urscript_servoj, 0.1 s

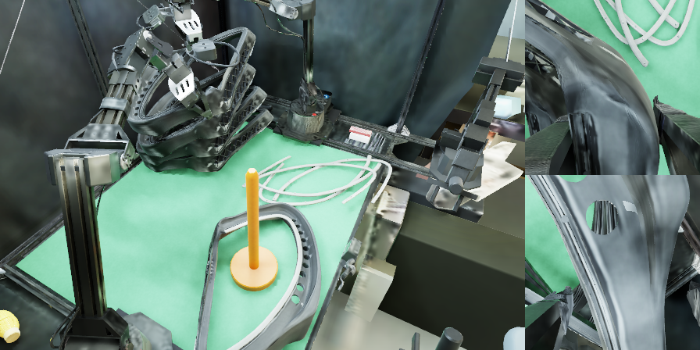R joints -49 6 -26 -12 106 -15, 307 -252 327, 18 -13 -97, 78 -58 22, 75. L joints 26 28 -44 -31 90 63, 128 -57 275, -36 -42 -83, -73 68 -3, 47. Camera -335 523 723, 34 -65 -68, -89 -47 1
servoj([-0.8571, 0.1027, -0.4526, -0.2047, 1.8552, -0.2641]) # right
rq_move(3) # right
servoj([0.4489, 0.4932, -0.7660, -0.5338, 1.5636, 1.1078]) # left
rq_move(98) # left

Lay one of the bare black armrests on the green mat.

servoj([-0.8227, 0.1496, -0.6181, -0.2233, 1.9884, -0.2712]) # right
rq_move(0) # right
servoj([0.4465, 0.4882, -0.7598, -0.5372, 1.5558, 1.1106]) # left
rq_move(248) # left
